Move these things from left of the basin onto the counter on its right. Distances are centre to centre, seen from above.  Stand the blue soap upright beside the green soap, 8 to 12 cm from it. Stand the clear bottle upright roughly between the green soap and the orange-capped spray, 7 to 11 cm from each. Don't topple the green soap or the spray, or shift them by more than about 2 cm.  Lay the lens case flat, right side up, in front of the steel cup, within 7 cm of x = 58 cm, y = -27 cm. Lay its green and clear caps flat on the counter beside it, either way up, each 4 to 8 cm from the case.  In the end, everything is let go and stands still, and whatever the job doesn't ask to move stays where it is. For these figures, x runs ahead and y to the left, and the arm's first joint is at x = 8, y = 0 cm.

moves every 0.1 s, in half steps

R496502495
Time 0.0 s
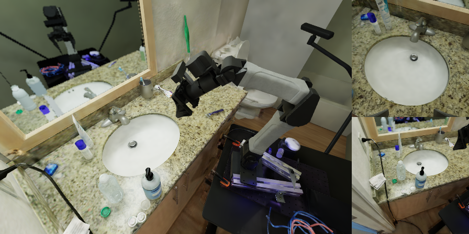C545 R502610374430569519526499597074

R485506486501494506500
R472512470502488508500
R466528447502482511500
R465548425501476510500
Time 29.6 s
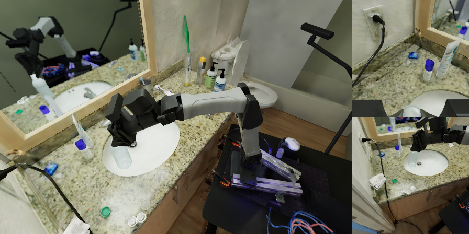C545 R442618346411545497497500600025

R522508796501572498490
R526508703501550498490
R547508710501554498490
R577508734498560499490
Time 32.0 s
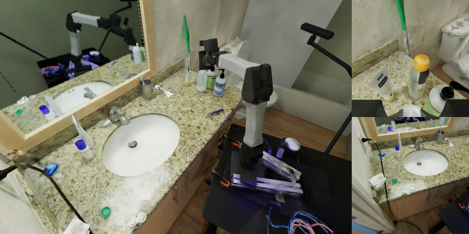C545 R540622484490546588599499512025

R510478488505504503490
R507488493
R504500498
R502510501
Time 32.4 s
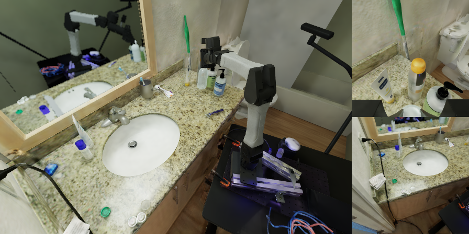C545 R542618483491544589599500511025

R499512502
R499508502
R498504503
R498504503
R498506503
R499504502
R499504502
R499504502
R497510519
R496516536
R496516536
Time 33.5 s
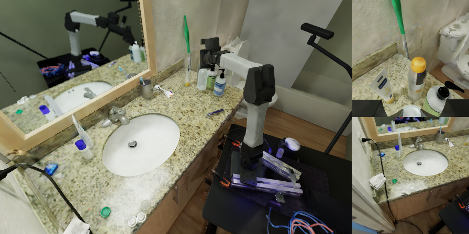C545 R541620484491545589599499510025

R497520541
R501516539
R500510540
R500504533
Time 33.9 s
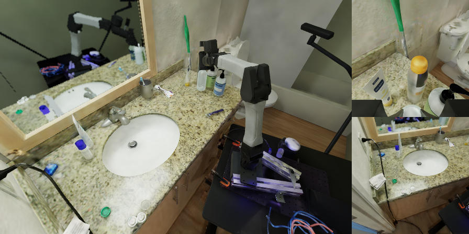C545 R541624488492546589600499509025

R497504527
R498506525
R498508525
R499514523
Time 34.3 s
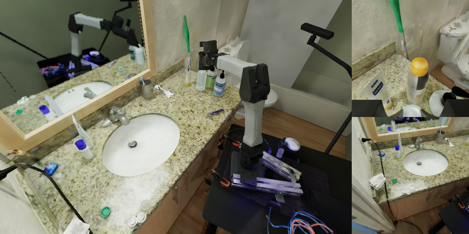C545 R541625489492544589600500509025

R499516521
R499520516
R498524513
R498522513
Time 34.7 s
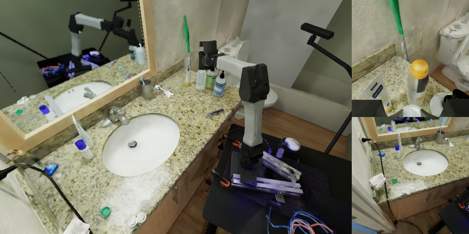C545 R541624491492543590600500509025

R501526510497496498490
R502528508495496497490
R502528508495496497490
R502530508492496497490
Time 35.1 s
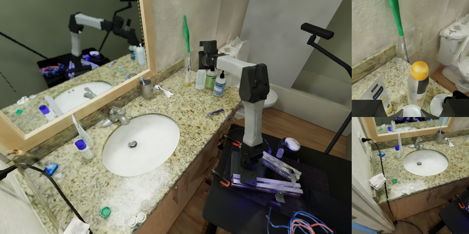C545 R541624491492542590600500509025

R502530508492496497490
R501526506495496497490
R501512503
hold
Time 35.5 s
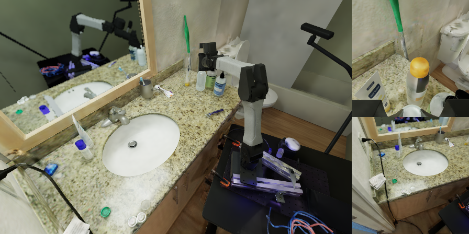C545 R541628492492544589600500510025

hold
R498500499500498500530
R500500500500500500530
R498500499500500500527
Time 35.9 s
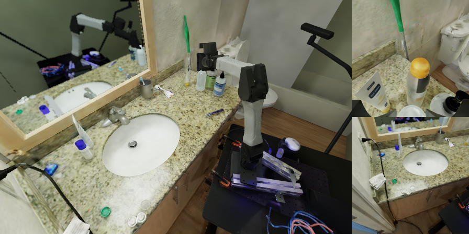C545 R541627492491544589599499510052

R498502499500500500506
hold
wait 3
R501494479
R505486460
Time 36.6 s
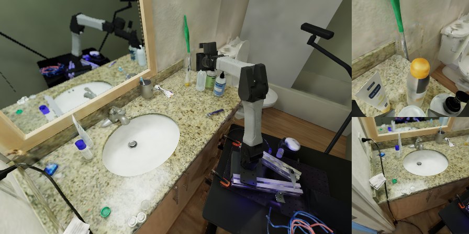C545 R541628492491544589599499510054

R504480446
R505470444
R504470450
R499484461
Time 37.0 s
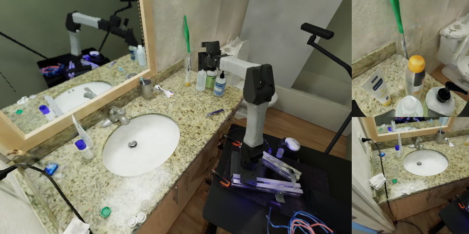C545 R543623486490542590599500511054

R498496466
R500504467
R501502465
R501496465
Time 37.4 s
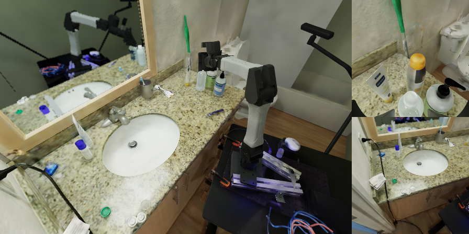C545 R542622483490543590599499512054

R504494464
R504494464
R505500467496504499500
R503504473496504499500
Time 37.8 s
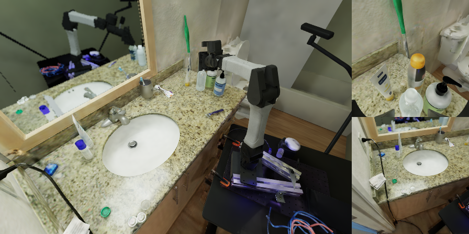C545 R543620481489542590599499512054

R503508478496504499500
R503510481496504499500
R503508481496504499500
R503508481496504499500
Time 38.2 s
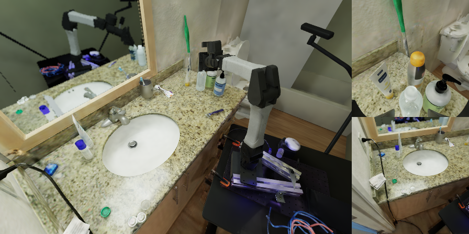C545 R543621479490543590599499512054

R502502487
R503500492
R502500497
hold
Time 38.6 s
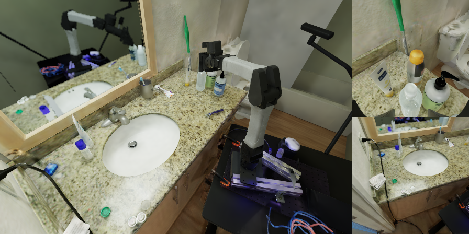C545 R543621478491544590599500510054

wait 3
R491502496
R467506488498492499500
R434512474498482499500
R395518456497472498500
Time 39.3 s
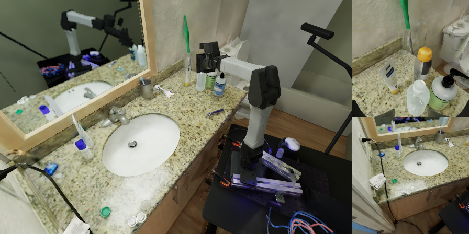C545 R537622475487545588599499515054

R361524436497462498500
R331524414497454498500
R315530389494446498500
R303534362494440498500
